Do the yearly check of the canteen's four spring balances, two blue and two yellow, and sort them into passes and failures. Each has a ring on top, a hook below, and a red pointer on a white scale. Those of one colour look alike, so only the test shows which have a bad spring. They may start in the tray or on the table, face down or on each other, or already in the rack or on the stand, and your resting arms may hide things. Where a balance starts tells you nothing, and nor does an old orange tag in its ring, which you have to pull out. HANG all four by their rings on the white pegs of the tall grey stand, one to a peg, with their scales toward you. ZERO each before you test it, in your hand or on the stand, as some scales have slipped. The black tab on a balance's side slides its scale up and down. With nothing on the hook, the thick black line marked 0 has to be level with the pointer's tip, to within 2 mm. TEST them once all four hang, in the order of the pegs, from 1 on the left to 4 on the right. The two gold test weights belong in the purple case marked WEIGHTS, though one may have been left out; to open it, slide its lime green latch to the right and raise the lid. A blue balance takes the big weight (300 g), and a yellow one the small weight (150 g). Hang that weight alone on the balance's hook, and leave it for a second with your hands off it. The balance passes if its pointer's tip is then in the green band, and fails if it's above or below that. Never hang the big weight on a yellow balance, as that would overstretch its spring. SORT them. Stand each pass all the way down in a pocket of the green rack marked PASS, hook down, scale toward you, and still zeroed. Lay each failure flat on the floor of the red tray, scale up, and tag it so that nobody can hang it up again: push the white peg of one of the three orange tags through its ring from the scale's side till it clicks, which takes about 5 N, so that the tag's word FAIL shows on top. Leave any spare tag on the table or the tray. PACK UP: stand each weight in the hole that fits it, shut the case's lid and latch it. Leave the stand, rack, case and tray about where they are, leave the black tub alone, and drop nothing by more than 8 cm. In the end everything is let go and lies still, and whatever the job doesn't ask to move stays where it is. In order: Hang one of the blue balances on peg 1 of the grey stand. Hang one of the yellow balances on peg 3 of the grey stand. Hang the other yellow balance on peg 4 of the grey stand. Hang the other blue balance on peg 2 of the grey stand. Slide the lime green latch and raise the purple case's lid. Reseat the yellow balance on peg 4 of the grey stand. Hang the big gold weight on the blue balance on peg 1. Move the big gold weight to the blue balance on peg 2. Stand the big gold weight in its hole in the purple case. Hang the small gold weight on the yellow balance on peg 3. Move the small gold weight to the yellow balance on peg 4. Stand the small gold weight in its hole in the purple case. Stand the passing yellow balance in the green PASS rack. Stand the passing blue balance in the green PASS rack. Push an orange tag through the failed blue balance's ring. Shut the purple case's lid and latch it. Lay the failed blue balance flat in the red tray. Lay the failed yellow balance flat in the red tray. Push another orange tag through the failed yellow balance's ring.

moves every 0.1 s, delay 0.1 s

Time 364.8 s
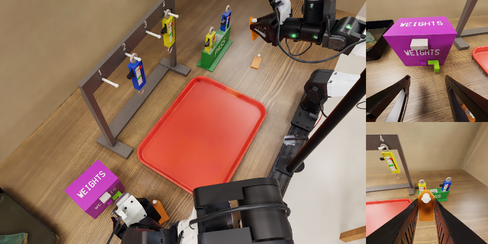C560 R555639418427534559563500578029 L455687294433546558567504575065

L483519512500498497500
L489521508499497495500
L493519505499497495500
L500517500499497495500
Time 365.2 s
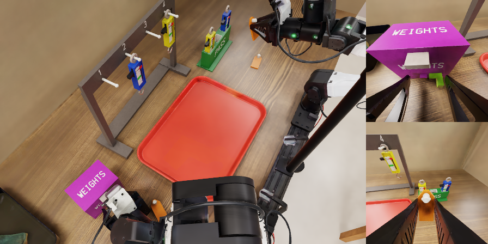C560 R555639418427534559563500578029 L450690298433545559568503574065

L508519498499497493500
L509518497499497494500
L509517497498497494500
L509517497498498494500
